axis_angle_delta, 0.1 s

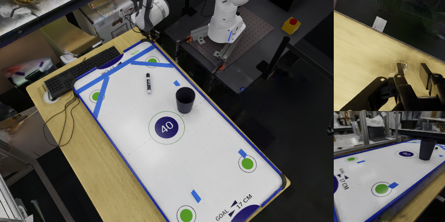R 282 -281 19, 0 2 -100, -36 93 2, 29. Camera 898 602 1188, -28 -35 -89, -75 66 -2

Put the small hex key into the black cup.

position: 0.1 -0.7 -1.0; rotation: -0.91 -0.12 0.40 1.3; gripper: 2.9
